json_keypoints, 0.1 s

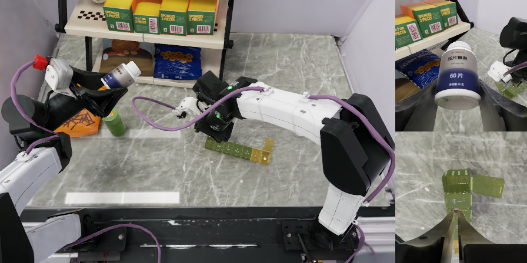R 272 -41 65, 8 25 -97, 95 -33 0, 7. L 323 214 271, 61 -77 16, -79 -62 1, 50. Camera -52 32 755, 45 -2 -89, -1 -100 2
{"right": {"points": [261.7, -70.3, 180.5, 258.9, -36.3, 64.7, 284.5, -45.1, 64.6]}, "left": {"points": [249.8, 306.6, 251.6, 295.6, 192.1, 271.9, 350.5, 235.1, 270.9]}}

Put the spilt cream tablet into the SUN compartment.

{"right": {"points": [265.5, -58.8, 183.6, 267.3, -19.0, 69.9, 287.9, -25.5, 70.0]}, "left": {"points": [250.0, 306.6, 251.7, 312.1, 204.9, 271.7, 334.3, 222.3, 271.3]}}
